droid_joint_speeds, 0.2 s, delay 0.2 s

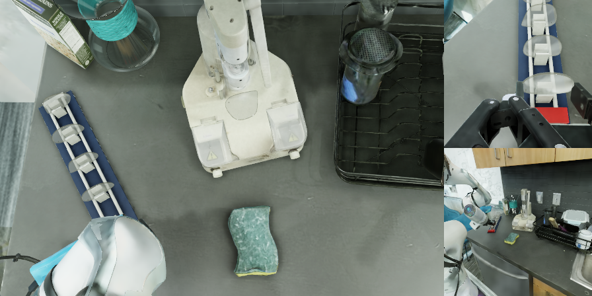R joints 103 9 -69 -144 165 166 23, 448 262 72, 62 39 -68, 51 -86 -2, 57. Camera 323 -10 888, 31 11 -95, 3 -99 -10

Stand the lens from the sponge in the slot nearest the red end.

[0.06, 0.04, -0.04, 0.00, -0.06, -0.01, 0.11, 0.81]
